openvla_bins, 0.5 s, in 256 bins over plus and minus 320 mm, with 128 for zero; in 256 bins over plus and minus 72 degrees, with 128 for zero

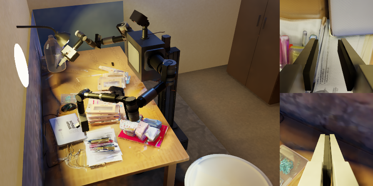R -653 -238 2169, -64 76 -10, -67 -50 54, 0. L -369 267 1775, 0 81 58, -36 -54 76, 18. Base. Head 9 52. Camera 1300, 0 -83 -56

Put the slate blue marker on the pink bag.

128 128 128 128 128 128 0 129 140 122 126 119 121 53 128 128 128 128 128
